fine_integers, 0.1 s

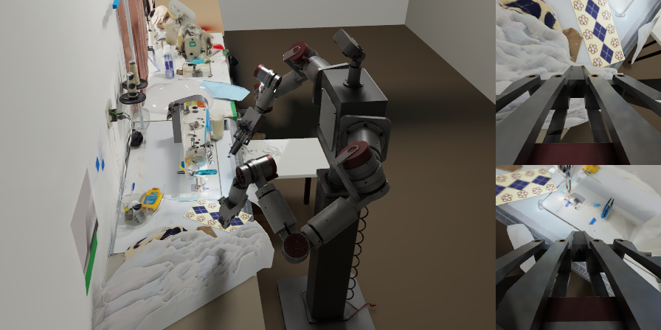R 365 -234 108, 55 28 -79, 55 -83 9, 0. L 430 261 123, 14 -42 -90, -77 -61 17, 0. Camera 481 1561 1263, -8 -82 -56, -100 10 0
36505,-23377,10802,-27381,-8739,-9801,0,42965,26143,12282,25178,-11596,4461,0

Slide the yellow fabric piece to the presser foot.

36272,-22240,10499,-27219,-8687,-10116,0,43328,24746,12122,24654,-12149,4601,0
